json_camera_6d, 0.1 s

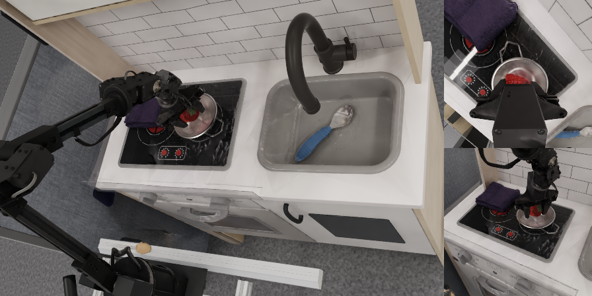R -63 -67 883, 36 22 91, 74 -66 -13, 37. Camera 764, -47 -37 -80
{"arm": {"position": [-0.063, -0.067, 0.883], "rotation": [-0.572, -0.717, 0.397, 0.738, -0.662, -0.131], "gripper": 0.037}}

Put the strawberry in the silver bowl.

{"arm": {"position": [-0.053, -0.061, 0.887], "rotation": [-0.566, -0.717, 0.407, 0.743, -0.658, -0.127], "gripper": 0.000}}
